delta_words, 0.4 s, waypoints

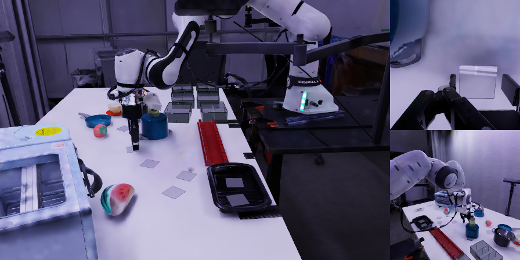R -224 515 1108, 1 100 2, 25 2 -97, 62. Camera 534, 0 38 92, 100 0 0

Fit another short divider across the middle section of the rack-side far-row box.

R left 7 down 7 near 2 tipnear 1 tipleft 2 close 1
